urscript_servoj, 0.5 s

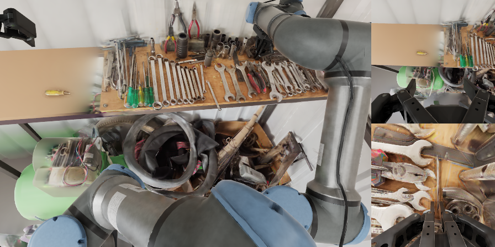R joints -103 -142 -60 -72 99 -114, 741 -515 15, -3 17 -98, 98 17 0, 11. L joints -44 -53 -111 -85 70 40, 372 311 428, 49 0 -87, 2 -100 1, 88. Camera -60 34 757, 51 -15 -85, -16 -98 7
servoj([-1.7976, -2.4864, -1.0448, -1.2576, 1.7300, -1.9909]) # right
rq_move(224) # right
servoj([-0.7716, -0.9220, -1.9348, -1.4808, 1.2146, 0.6941]) # left
rq_move(0) # left

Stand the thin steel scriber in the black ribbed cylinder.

servoj([-1.7968, -2.4833, -1.0522, -1.2501, 1.7300, -1.9900]) # right
rq_move(254) # right
